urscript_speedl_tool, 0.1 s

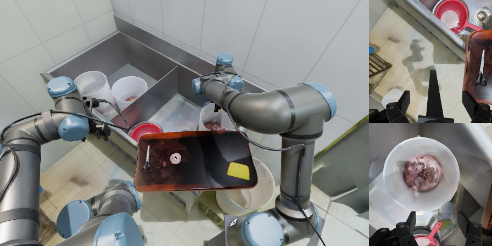R 187 901 730, -1 99 -11, 17 -11 -98, 73. L -362 740 414, 0 100 0, 100 0 4, 88. Camera 939, 1 83 56, 100 -2 0

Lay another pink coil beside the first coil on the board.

speedl(in_tool([0.042, -0.102, 0.234, -0.05, 0.05, 0.65]), a=5) # right
rq_move(42) # right
speedl(in_tool([0.000, 0.000, 0.000, 0.00, 0.00, 0.00]), a=5) # left
rq_move(0) # left
